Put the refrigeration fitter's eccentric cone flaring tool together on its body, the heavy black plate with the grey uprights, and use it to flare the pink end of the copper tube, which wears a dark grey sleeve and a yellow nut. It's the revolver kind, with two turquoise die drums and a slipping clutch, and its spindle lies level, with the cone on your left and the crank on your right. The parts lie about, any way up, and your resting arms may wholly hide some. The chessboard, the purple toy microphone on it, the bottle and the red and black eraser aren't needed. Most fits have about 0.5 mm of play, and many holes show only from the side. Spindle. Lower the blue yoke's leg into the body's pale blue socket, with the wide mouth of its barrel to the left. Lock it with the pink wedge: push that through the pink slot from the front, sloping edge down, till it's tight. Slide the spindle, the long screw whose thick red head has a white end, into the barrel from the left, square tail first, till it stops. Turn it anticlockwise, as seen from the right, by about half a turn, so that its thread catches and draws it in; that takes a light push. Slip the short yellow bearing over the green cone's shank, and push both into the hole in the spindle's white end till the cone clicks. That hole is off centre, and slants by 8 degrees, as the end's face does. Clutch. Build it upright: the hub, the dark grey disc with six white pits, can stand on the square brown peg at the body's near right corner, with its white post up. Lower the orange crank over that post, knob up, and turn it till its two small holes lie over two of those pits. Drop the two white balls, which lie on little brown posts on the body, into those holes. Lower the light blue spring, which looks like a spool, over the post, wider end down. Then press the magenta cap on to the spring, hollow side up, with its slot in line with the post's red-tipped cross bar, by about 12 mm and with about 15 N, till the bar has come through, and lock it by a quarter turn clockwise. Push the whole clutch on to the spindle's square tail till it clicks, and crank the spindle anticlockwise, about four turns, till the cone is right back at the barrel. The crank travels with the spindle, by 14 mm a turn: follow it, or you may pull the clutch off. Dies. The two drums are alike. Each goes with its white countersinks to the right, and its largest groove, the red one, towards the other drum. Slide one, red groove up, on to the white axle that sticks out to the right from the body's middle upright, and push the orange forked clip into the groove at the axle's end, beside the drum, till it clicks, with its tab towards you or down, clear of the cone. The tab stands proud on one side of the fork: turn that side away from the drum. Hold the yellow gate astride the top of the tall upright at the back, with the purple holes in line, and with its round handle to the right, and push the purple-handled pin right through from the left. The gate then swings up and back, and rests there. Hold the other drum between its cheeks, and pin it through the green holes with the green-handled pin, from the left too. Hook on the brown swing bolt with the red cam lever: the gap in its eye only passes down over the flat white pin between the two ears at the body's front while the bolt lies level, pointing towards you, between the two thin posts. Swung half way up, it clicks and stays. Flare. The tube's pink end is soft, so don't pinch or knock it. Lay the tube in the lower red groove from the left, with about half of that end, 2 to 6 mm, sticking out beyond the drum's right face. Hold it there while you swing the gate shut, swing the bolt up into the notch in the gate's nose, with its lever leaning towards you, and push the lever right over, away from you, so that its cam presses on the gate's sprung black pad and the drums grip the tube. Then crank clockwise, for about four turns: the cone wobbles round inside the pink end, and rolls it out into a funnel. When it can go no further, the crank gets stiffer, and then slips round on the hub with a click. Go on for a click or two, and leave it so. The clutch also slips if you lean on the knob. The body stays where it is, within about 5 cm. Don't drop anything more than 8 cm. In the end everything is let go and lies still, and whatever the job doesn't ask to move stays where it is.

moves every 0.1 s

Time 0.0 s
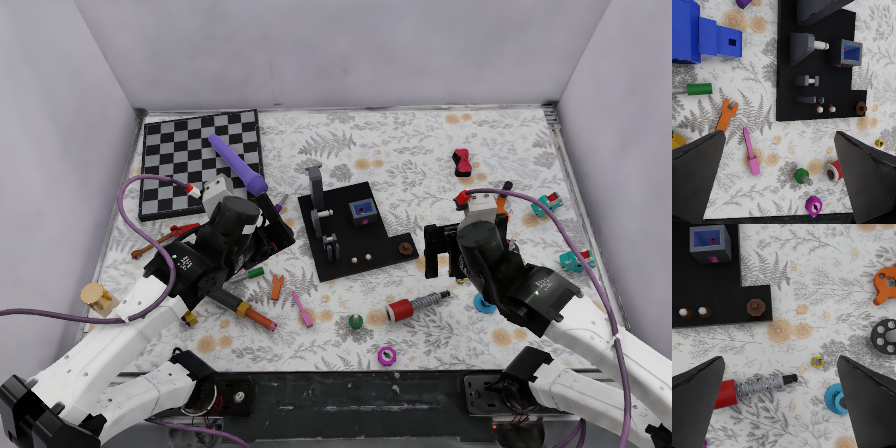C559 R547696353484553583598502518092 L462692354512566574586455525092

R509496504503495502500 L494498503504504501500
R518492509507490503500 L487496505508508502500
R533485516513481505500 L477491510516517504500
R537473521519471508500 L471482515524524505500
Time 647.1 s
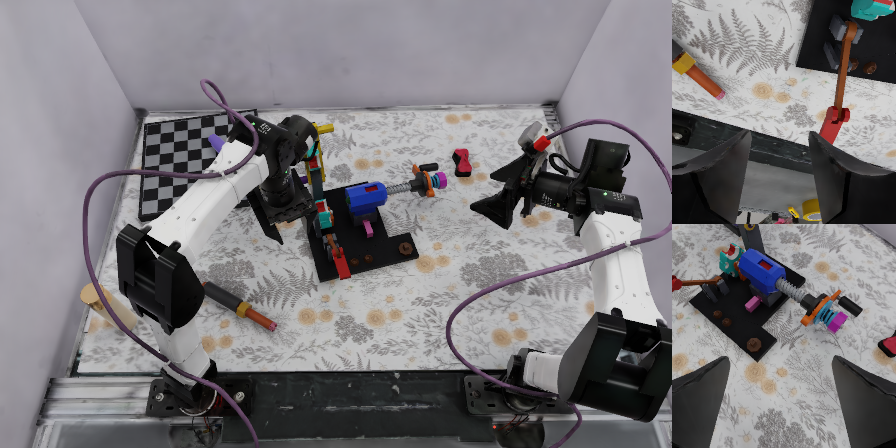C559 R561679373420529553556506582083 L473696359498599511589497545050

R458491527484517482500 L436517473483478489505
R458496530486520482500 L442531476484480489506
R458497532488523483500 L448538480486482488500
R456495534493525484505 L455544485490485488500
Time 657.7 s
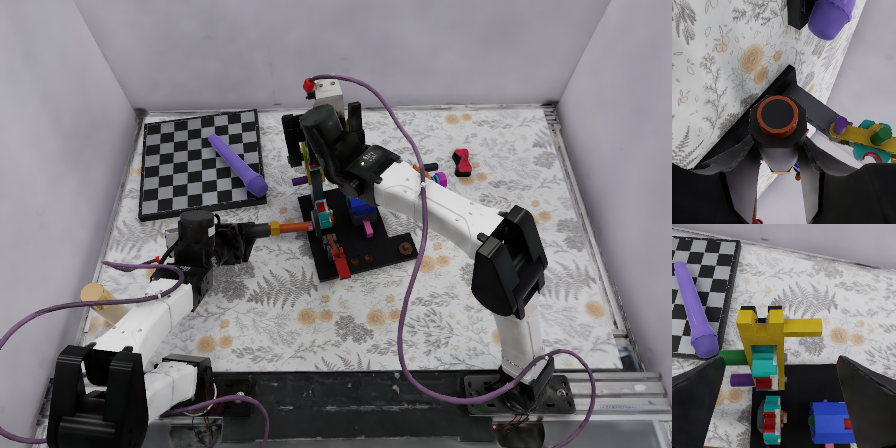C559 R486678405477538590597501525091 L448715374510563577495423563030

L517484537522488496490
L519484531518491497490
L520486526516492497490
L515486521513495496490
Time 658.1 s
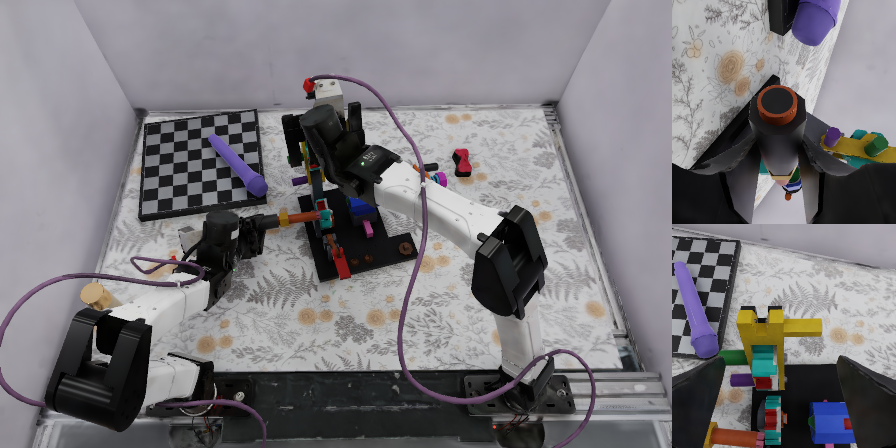C559 R486678405477538590597501525091 L452717379501557582491418557030

L515483517513498495490
L515480514512501494490
L515479513512502494490
L515479513512503494490
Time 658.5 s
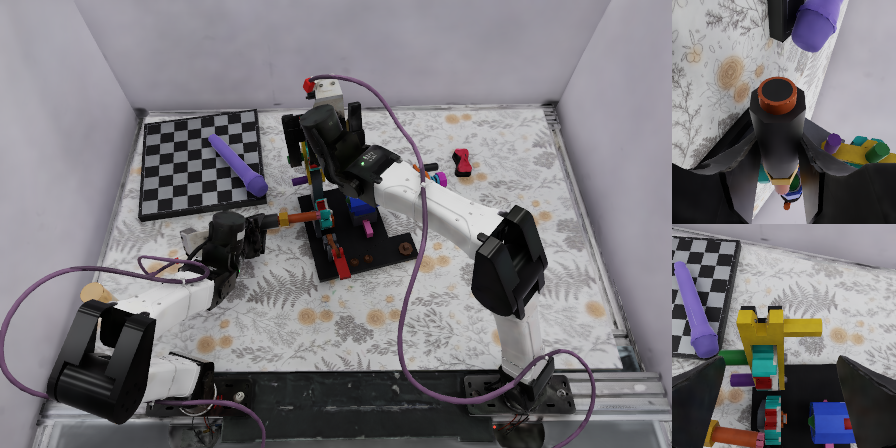C559 R486678405477538590597501525091 L452718380498557582490418556030

L515479513512503494490
L515479513512503494490
L515479513512503494490
L515478512512504494490
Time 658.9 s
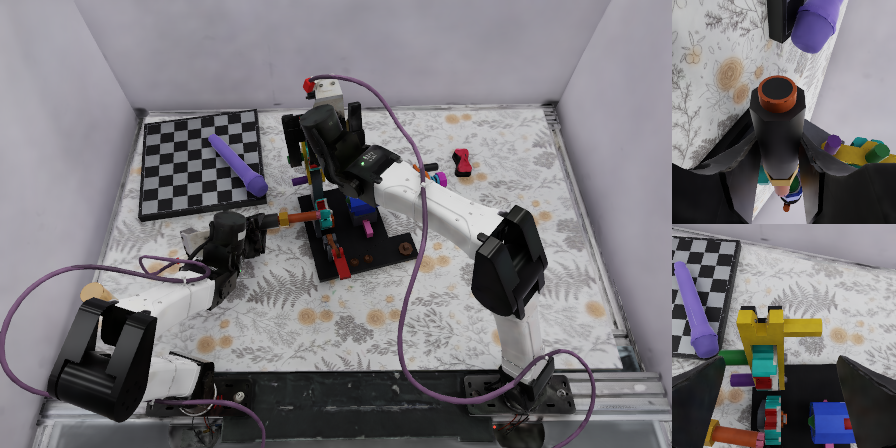C559 R486678405477538590597501525091 L452718380498556583490418556030

L515478512512504494490
L515478512512504494490
L510481511510503495490
L502486509508500497490
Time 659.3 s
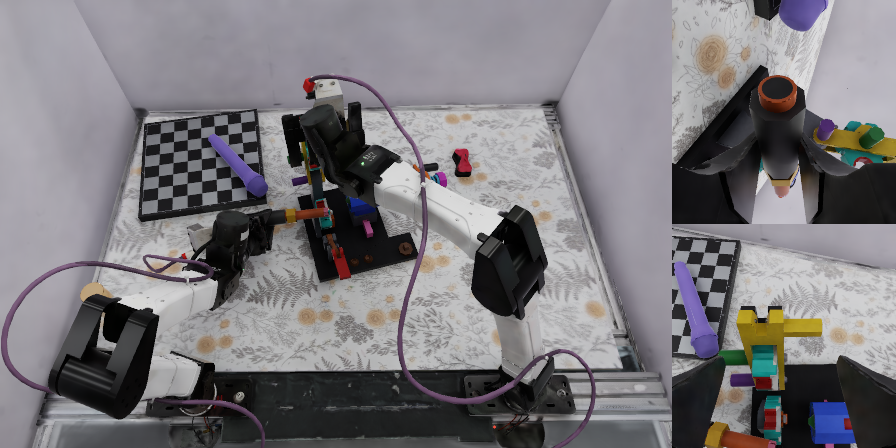C559 R486678405477538590597501525091 L456715382504552585489415552030

L499488507506499498490
L498491506505499498490
L498495503503499499490
L498498501
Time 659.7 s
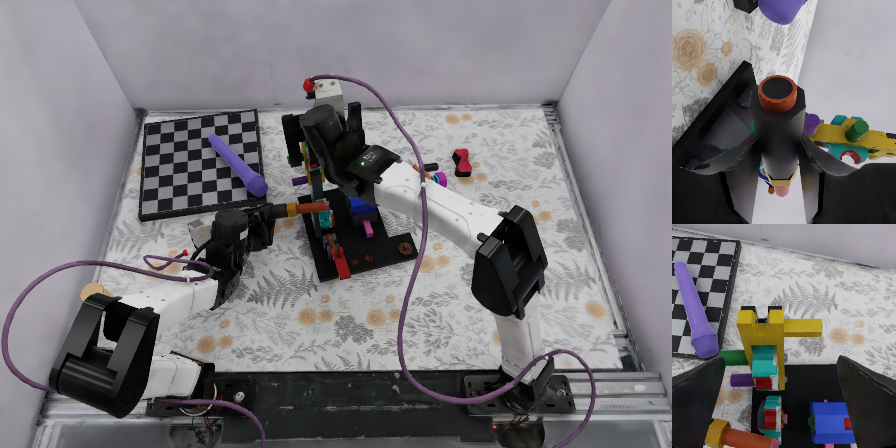C559 R486678405477538590597501525091 L457712383506548588488413548030

L498501500
L498503499
L498504499
L498504498
L498504498
L498503499
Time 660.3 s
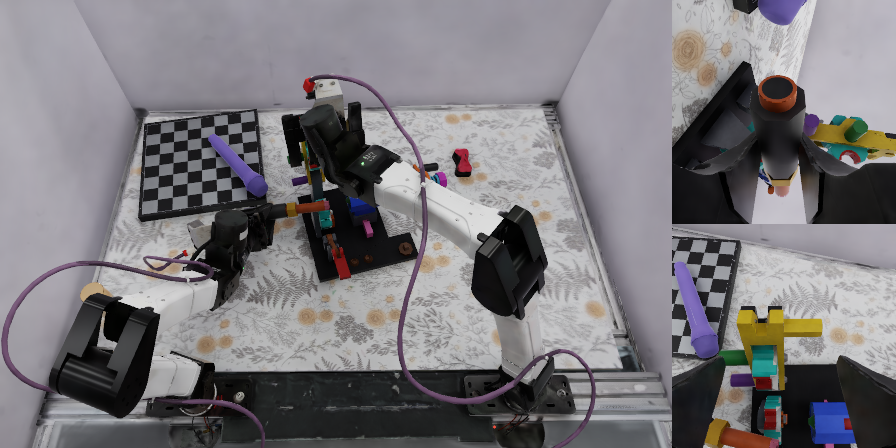C559 R486678405477538590597501525091 L457712383505547588487413548030

hold
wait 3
L501501500501499501490
hold
L501501500504496503490
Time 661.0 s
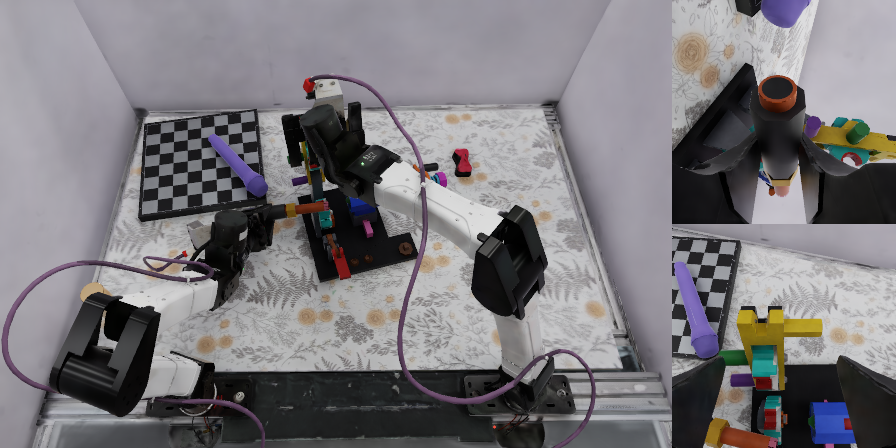C559 R486678405477538590597501525091 L456713383505548588487413548030

L499500501506494504490
L499499501510491506490
L499497503512490506490
L497494504514488507490
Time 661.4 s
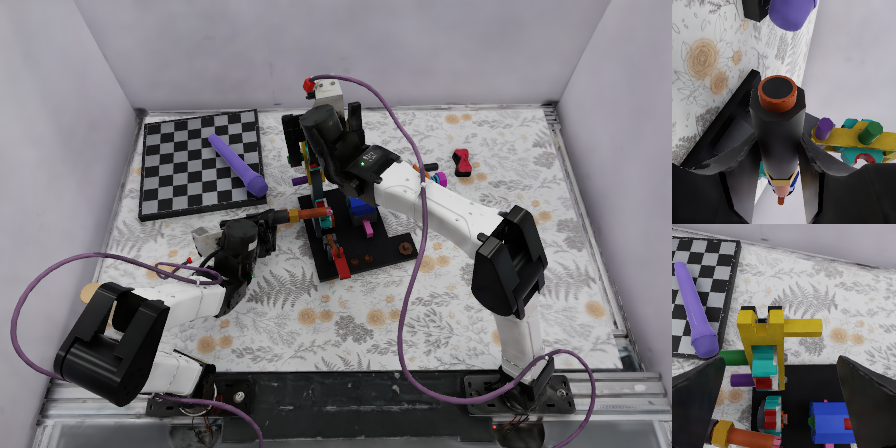C559 R486678405477538590597501525091 L458717382498544590491411544030

L496490506516487507490
L495487506516487506490
L492490505514487507490
L491492503511488507490
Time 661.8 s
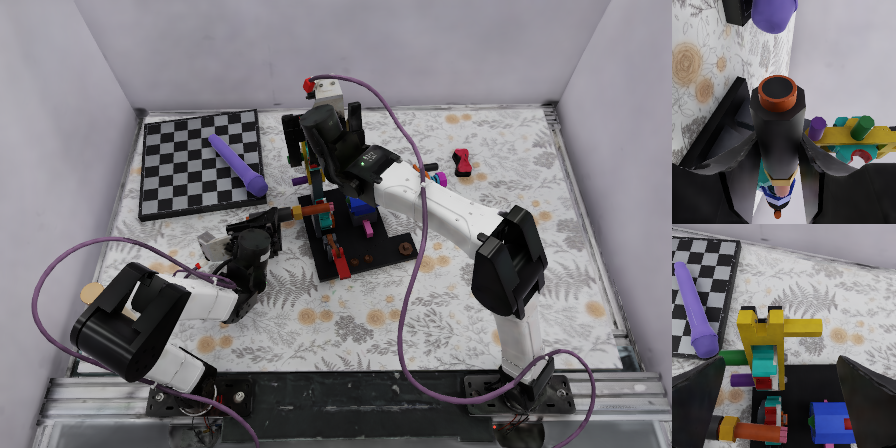C559 R486678405477538590597501525091 L459715383490532594491406532030

L490493502508490506490
L491495501505492506490
L492496500503494505490
L495497500502496504490
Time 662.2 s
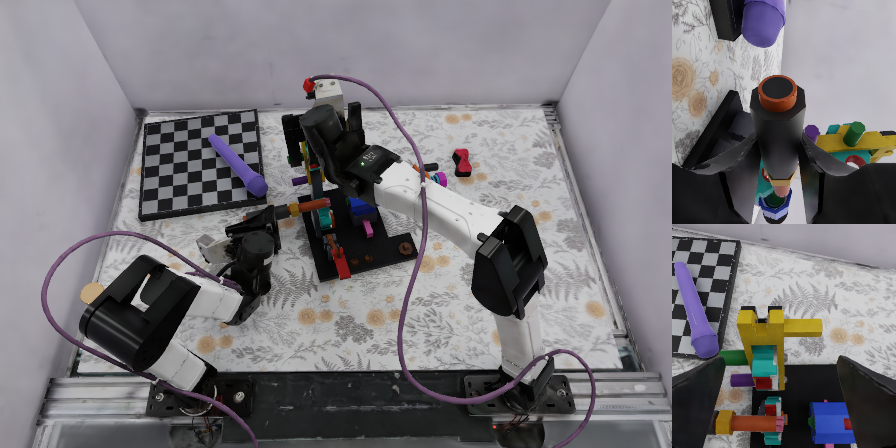C559 R486678405477538590597501525091 L457715384483528594492404527030

L498497499502498503490
L499498499502499503490
hold
hold
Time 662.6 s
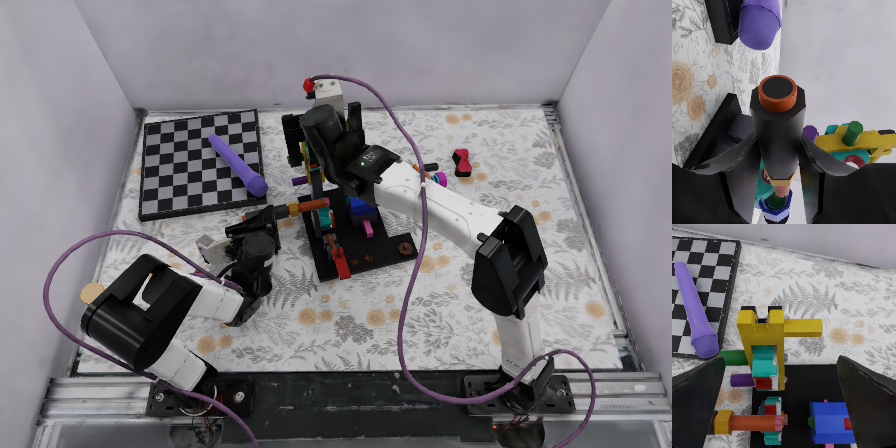C559 R486678405477538590597501525091 L457714384481526595494403525030

hold
hold
hold
hold
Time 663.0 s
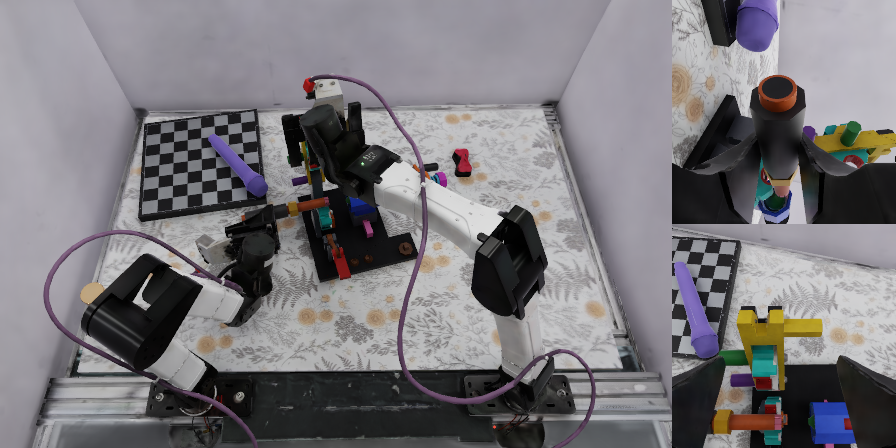C559 R486678405477538590597501525091 L456714384481525595494403525030

hold
L501502500
L502504499
L502505499
L502505499500500501490
L501506499
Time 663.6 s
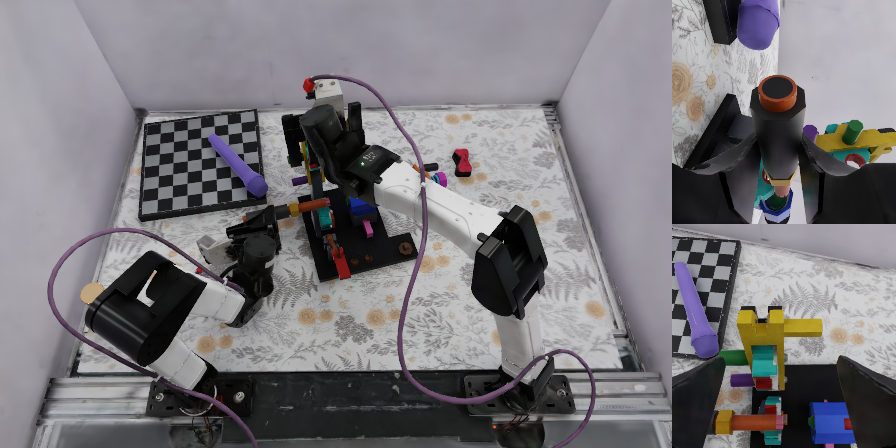C559 R486678405477538590597501525091 L457714384481524595494403524030

L500507499
L500508499
L499509499
L499510499
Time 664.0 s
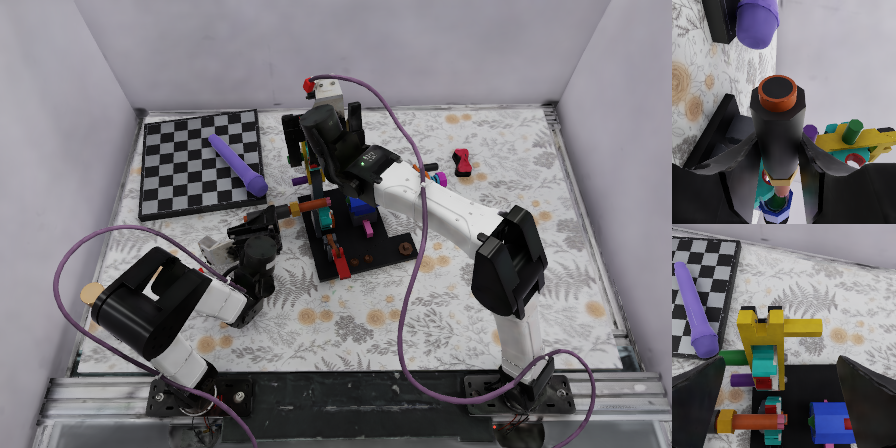C559 R486678405477538590597501525091 L457715384481523595493403523030

L499510498
L499510498498500502490
L499510498497500502490
L499509498497500502490
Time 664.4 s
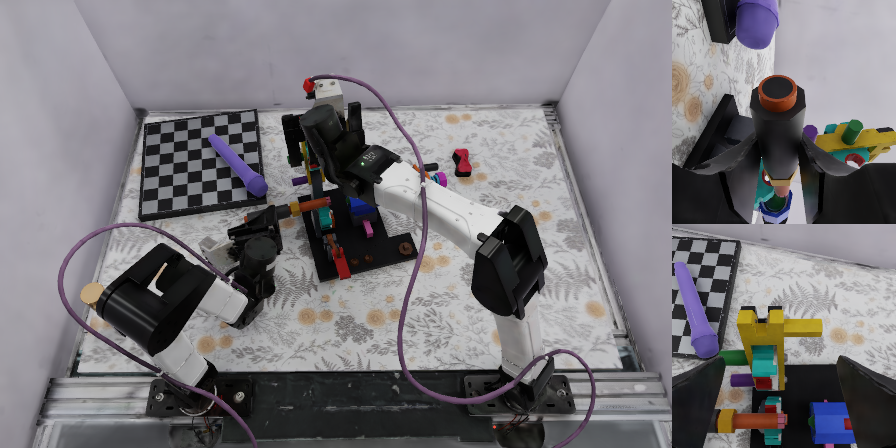C559 R486678405477538590597501525091 L457715384481522596493403521030

L499509497496501502490
L499509497496501502490
L499509497496501502490
L499509497497501502490
L499509498497501502490
L499508498497501503490
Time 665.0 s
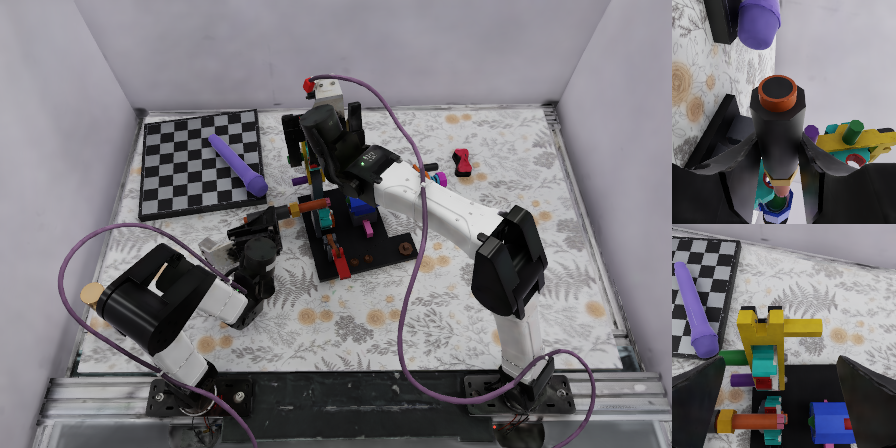C559 R486678405477538590597501525091 L457716384481523595493403523030

L500507499497501502490
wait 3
L502500501
hold
hold
R500503508
R499506515
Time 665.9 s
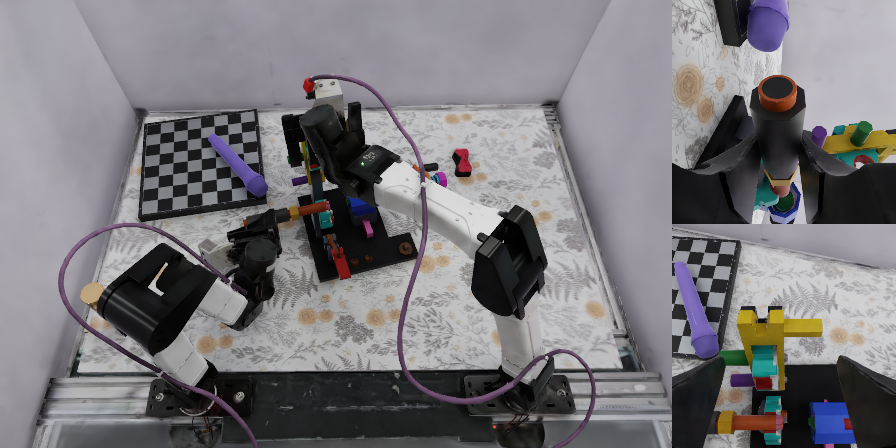C559 R485678405477538590597501525091 L457717383480524595494403524030

R498507518
R496507518
R499505518
R501501518 L502500501
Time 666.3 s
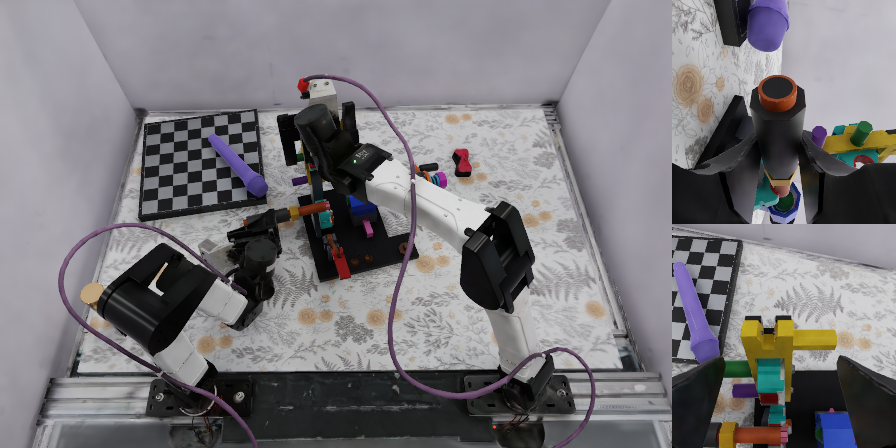C559 R483681408477538589597501525091 L457717383480524595494403524030

R502500516
R502501514
R501502513
R501502514
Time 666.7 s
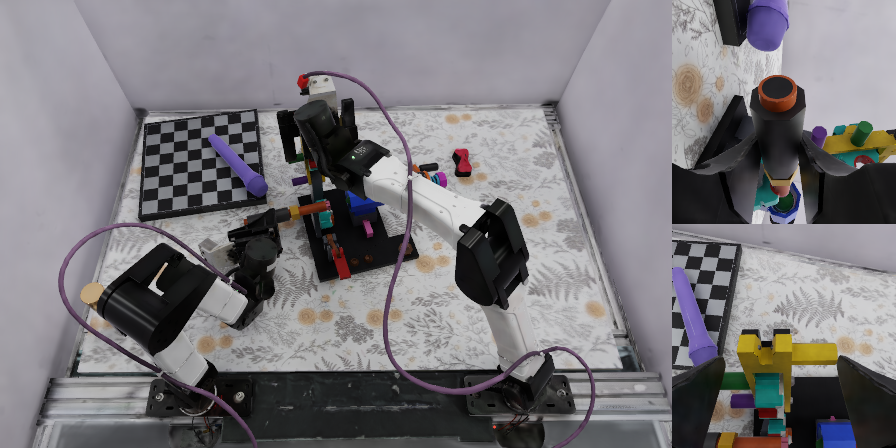C559 R482682412477538590597501525091 L457717384481525595494403524030

R501501513
R503500511
R504499508
R504499506
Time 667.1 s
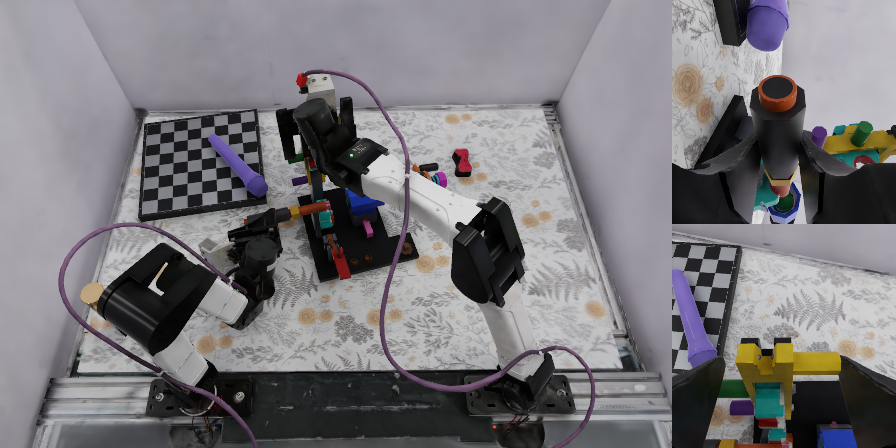C559 R482682413476538590597501525091 L457717384481525595494403524030

R504498506
R504498506
R504499506
R503500504
R501502501
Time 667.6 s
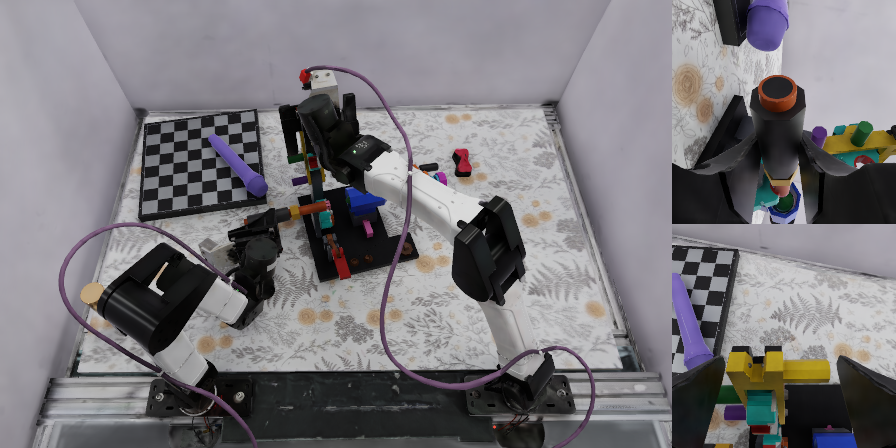C559 R483681415476537590597501525091 L457717384481525595494403524030

R499502499
R498501499
R499501499
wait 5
R499500499501500500473
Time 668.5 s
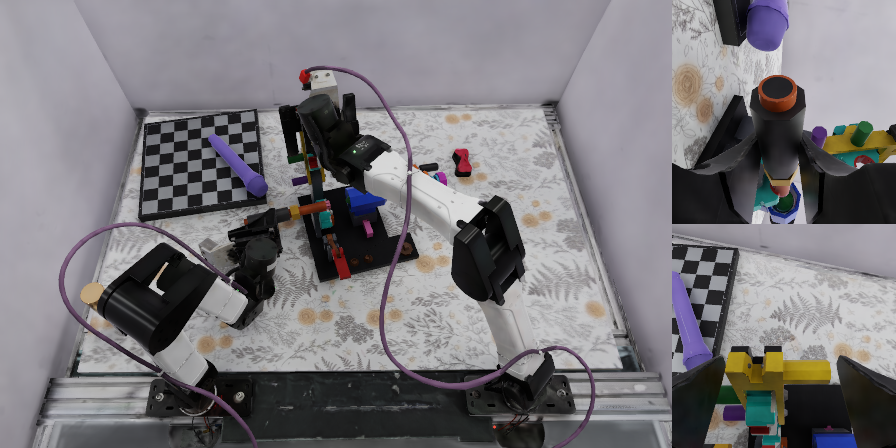C559 R483682415476538590597501525088 L457717384481525595494403524030

R499500499501500500473
R500500499501500500480
R501501500500500500494
R501501500500500500494
R501501500500500500494
R502498489501500500504
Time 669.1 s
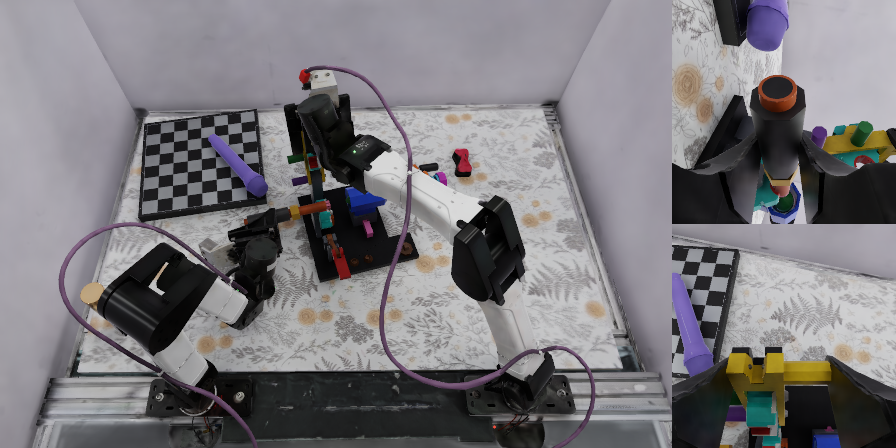C559 R483682415476537590597501525071 L457717384481525595494403524030

R503496478503499500500
R507496467504500500500
R510496457503500499500
R511500451502500498500
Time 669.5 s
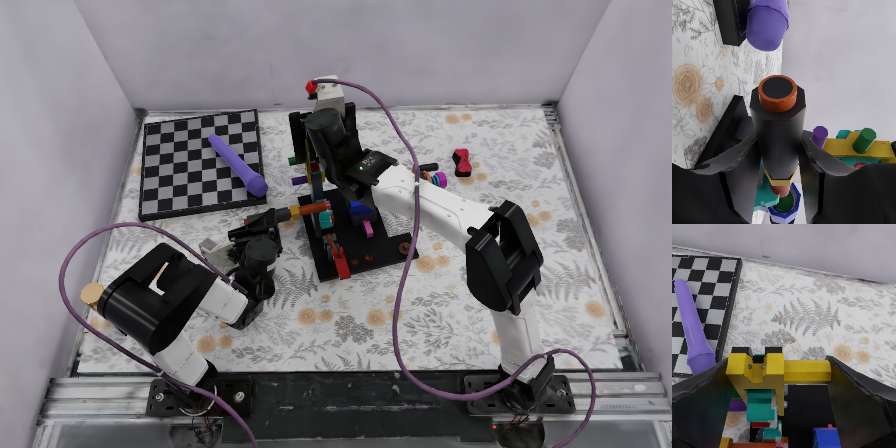C559 R485680409476530592597502525071 L457717384481525595494403524030

R511505450501500498500
R511512452501500498500
R510517454501500499500
R509523457499499498500
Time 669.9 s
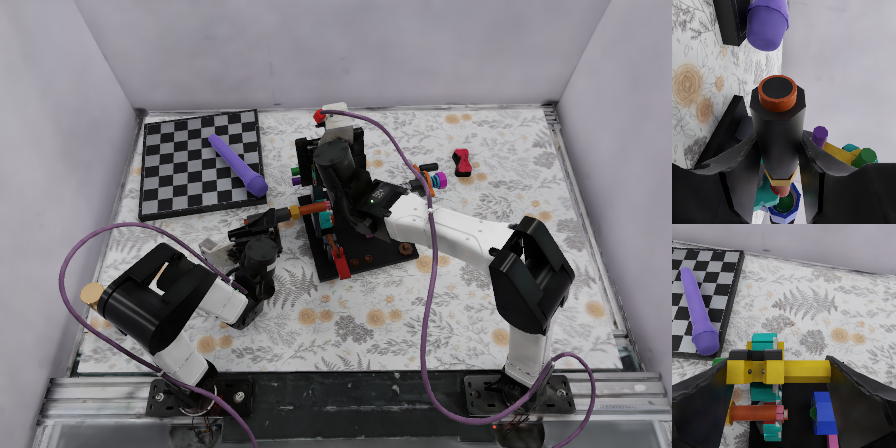C559 R488682396475525594597502525071 L457717384481525595494403524030

R509528460497499498500
R508533464495499497500
R508537466493500497500
R506530475493500497500
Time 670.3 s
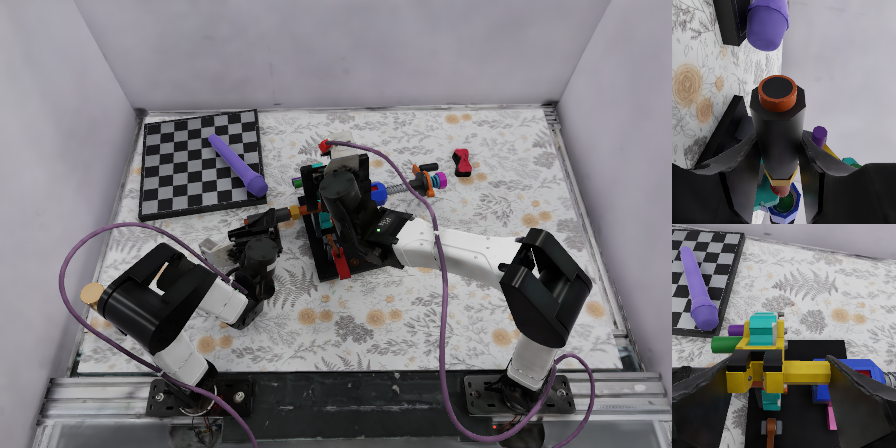C559 R490688387475525593597501526071 L457717384481525595494403524030

R505532479492500497500
R505532483492500498500
R505532484492500498500
R504535483490499496500
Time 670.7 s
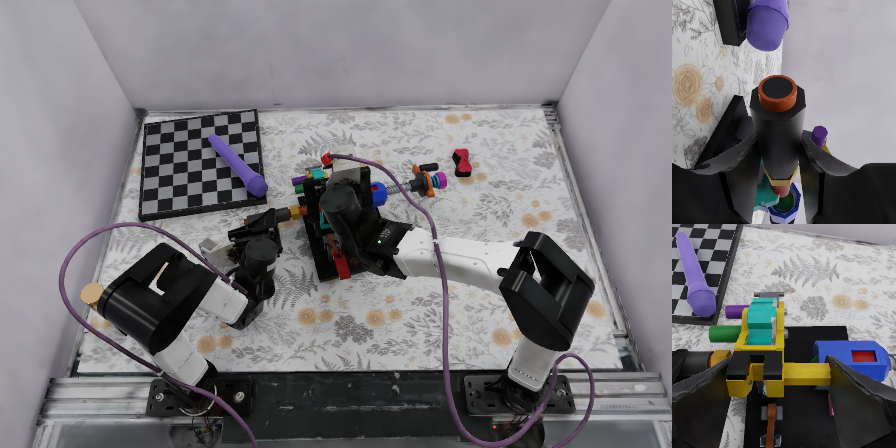C559 R491692384476527593597502525071 L457717384481525595494403524030

R504532486490499496500
R504531488489500496500
R504531489489499496500
R504532489488499495500
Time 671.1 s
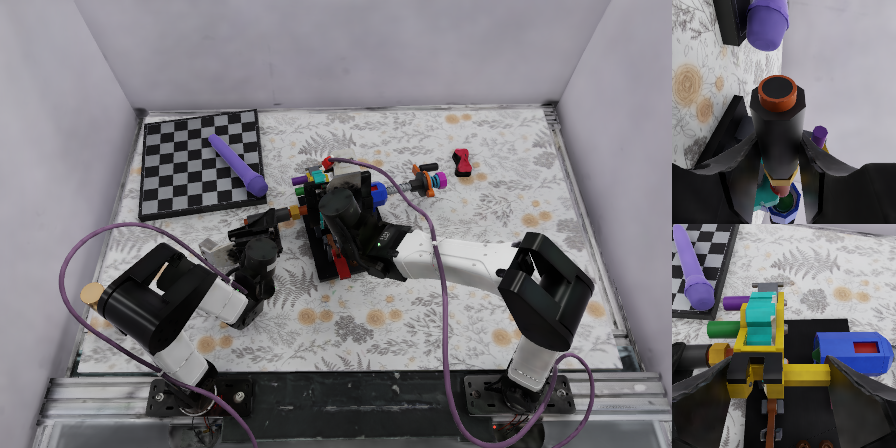C559 R491694383476529593597502524071 L457717384481525595494403524030

R504534490488499495500
R505536490487499494500
R505536491487499494500
R505535491487499494500
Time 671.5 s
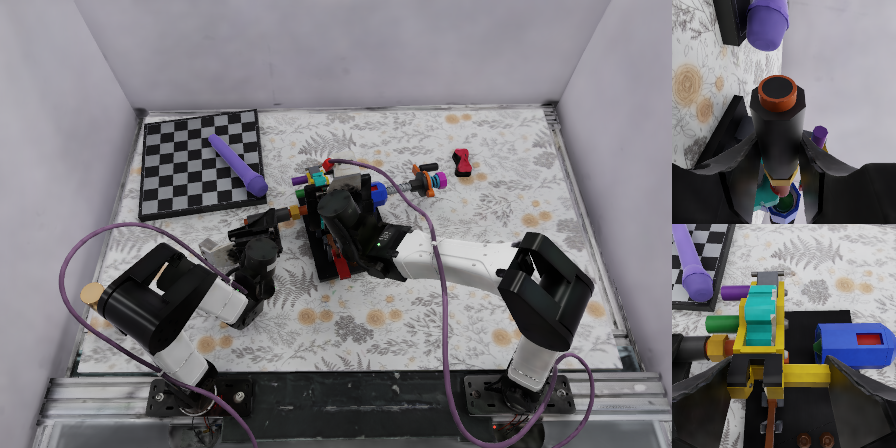C559 R492697382476532591597503525071 L457717384481525595494403524030

R504532492489499495500
R503528492490499495500
R503525494492500496500
R502523494492500496500
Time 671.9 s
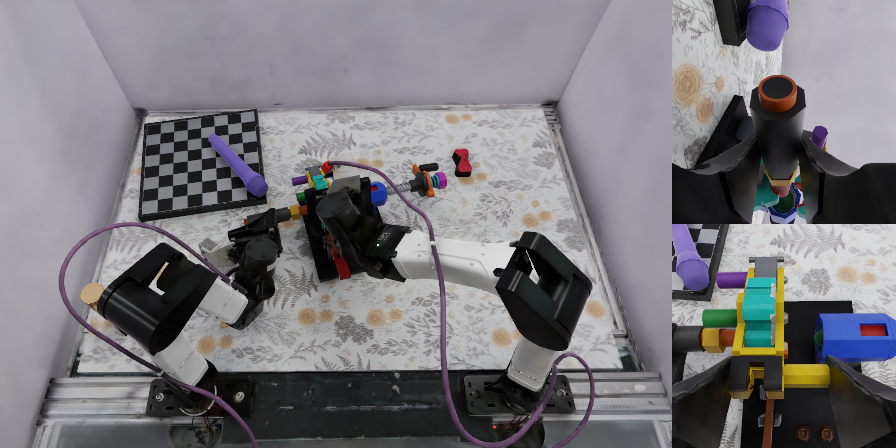C559 R492699381476536590597502525071 L457717384481525595494403524030

R502520495493500497500
R502519495493499497500
R502517495494499497500
R502513496496500497500
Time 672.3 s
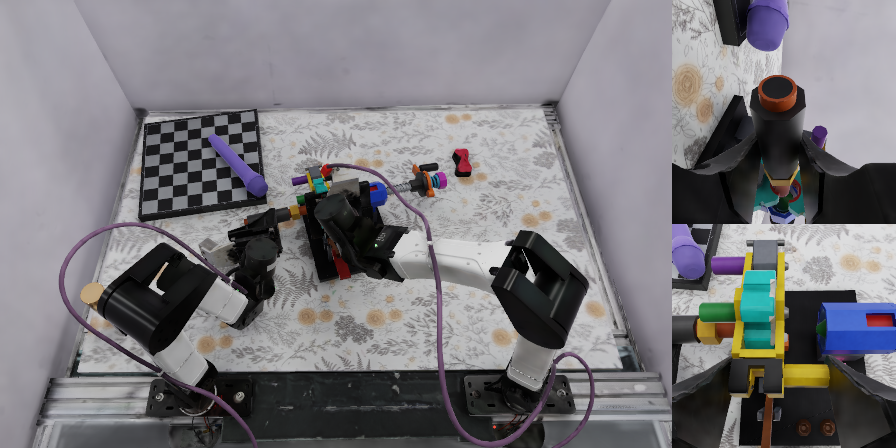C559 R492703380476540589597501525071 L457717384481525595494403524030

R502506498497500498500
R502502499
R502499499
R501497499
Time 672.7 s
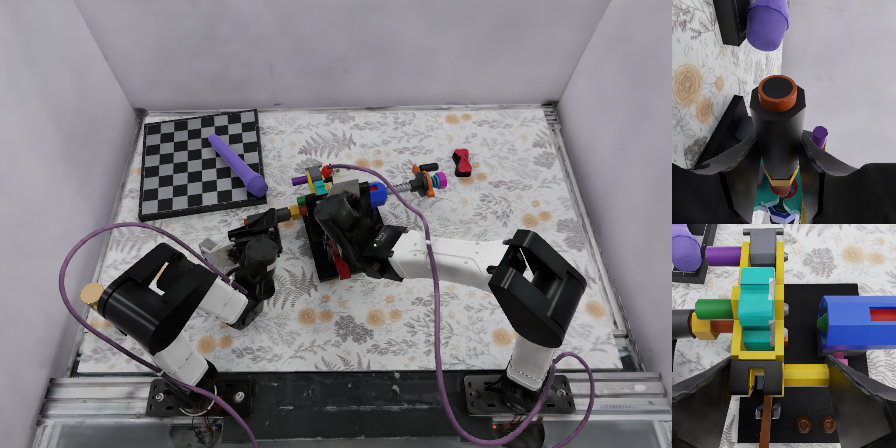C559 R492705380477542588597502525071 L457717384481525595494403524030

R501497499
R501496499
R501496500
R502497501
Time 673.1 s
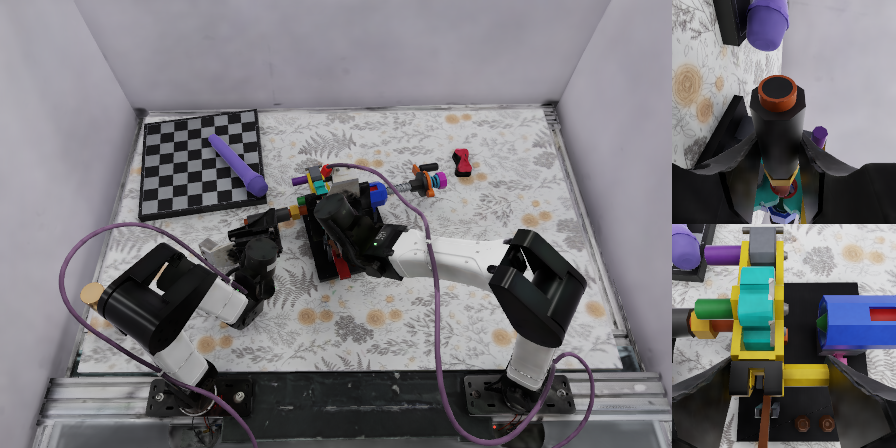C559 R492705380477543587597501525071 L457717384481525595494403524030

R502497501
R502497501
R501497500
R501499500
R501502500
R501504500
R500506499
R500509499
R500511499500500500500
R500511499
R500510499
R500511499
R500511499
